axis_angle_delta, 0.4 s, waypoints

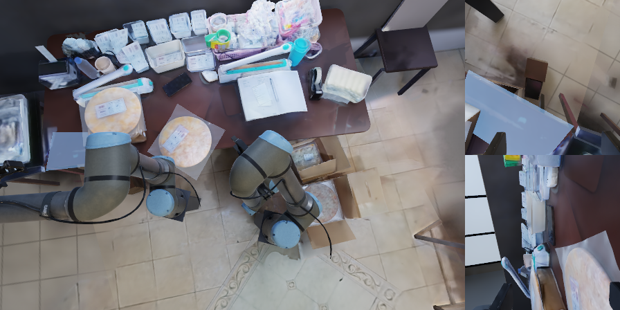R 366 38 138, 56 79 -24, -19 -16 -97, 88. L -29 819 338, 0 -1 -100, -77 64 0, 88. Camera 81 -27 1258, 19 5 -98, 24 -97 0

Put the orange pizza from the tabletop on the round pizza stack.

right position: -7.7 9.7 -9.5; rotation: 0.37 -0.58 0.72 11.3
left position: 0.0 0.0 0.0; rotation: -0.17 0.00 0.98 0.1
